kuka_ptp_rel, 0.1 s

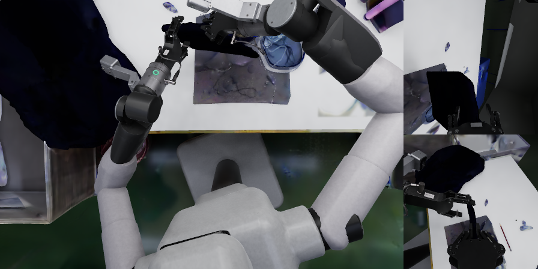R joints 68 55 -52 -101 57 66 30, 506 -130 351, 41 53 -74, 79 -61 0, 9. L joints -44 13 41 -105 -131 -26 69, 517 -65 322, 62 -55 -56, 58 -16 80, 69. Camera 278 -101 1050, -4 11 -99, -34 -94 -9

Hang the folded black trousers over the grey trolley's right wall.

R: GRIP(0.0)
L: PTP_REL {A1 -0.17, A2 -1.01, A3 -0.26, A4 2.66, A5 -1.11, A6 1.81, A7 -1.21}
L: GRIP(70.4)
